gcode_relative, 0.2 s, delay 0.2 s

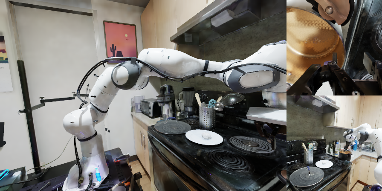R 580 -540 147, 24 0 -97, -8 100 -2, 49. Camera 12 -668 395, 43 90 -9, 90 -43 -7

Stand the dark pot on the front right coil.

G91 G1 X-0.3 Y0.1 Z0.3 A-0.1 B0.0 C0.0 S47.9
